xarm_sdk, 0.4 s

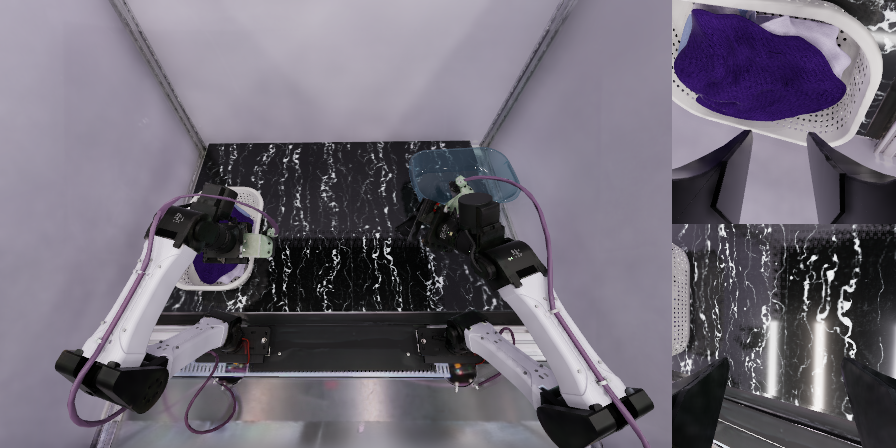R 224 -173 236, 70 40 -59, 4 -85 -53, 86. L 195 304 212, 31 1 -95, -95 1 -31, 44. Camera -121 10 857, 51 1 -86, 1 -100 -1
right.set_servo_cartesian([223.8, -173.1, 235.5, -138.0, -37.8, -25.9])
right.set_gripper_position(850)
left.set_servo_cartesian([195.2, 304.0, 211.6, -162.1, 0.6, -90.6])
left.set_gripper_position(435)

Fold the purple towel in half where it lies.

right.set_servo_cartesian([223.9, -173.1, 235.6, -138.0, -37.8, -25.9])
left.set_servo_cartesian([182.4, 355.3, 176.0, -163.3, 0.0, -90.5])
left.set_gripper_position(349)
